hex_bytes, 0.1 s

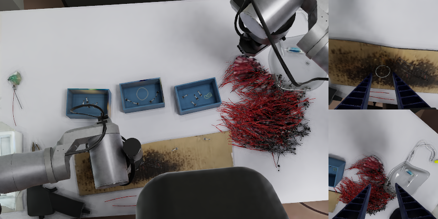R 238 989 348, 7 99 11, 81 -12 57, 50. L -112 1104 55, -1 100 0, 96 1 30, 44. Camera 1128, 0 98 19, 100 0 0

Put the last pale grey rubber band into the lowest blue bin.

8008008008008008008397FB7FF8137F97FE7F991C
